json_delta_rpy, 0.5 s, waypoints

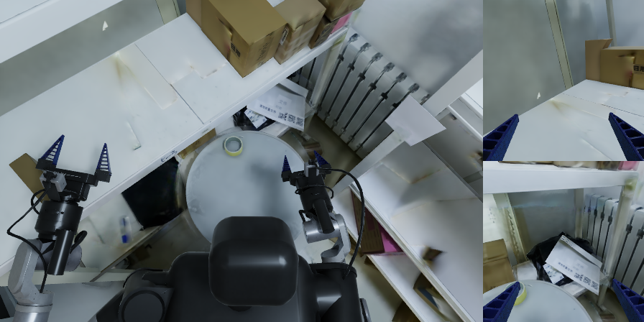R 441 -209 387, 96 17 -24, 17 -98 1, 103. L 362 399 697, 98 -17 11, -14 -97 -19, 103. Camera 48 -12 1430, 34 1 -94, 0 -100 -1

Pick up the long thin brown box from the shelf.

{"left": {"position": {"x": 26.9, "y": 86.5, "z": -32.2}, "rotation": {"roll": -4.2, "pitch": 18.2, "yaw": 26.7}}}
